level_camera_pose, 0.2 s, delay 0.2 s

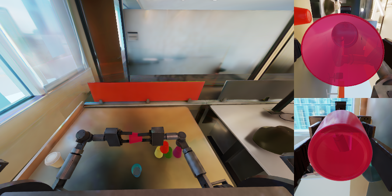R -49 621 387, -100 5 -2, 5 100 0, 59. L -114 625 392, 100 1 1, 1 -100 0, 89. Base. Camera 933, 0 58 82, 100 0 0
R488655347400505498505600500059 L471656348600501501501400500089 B500500500

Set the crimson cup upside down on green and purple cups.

R497655347400505498505600500051 L470656348600501501501400499096
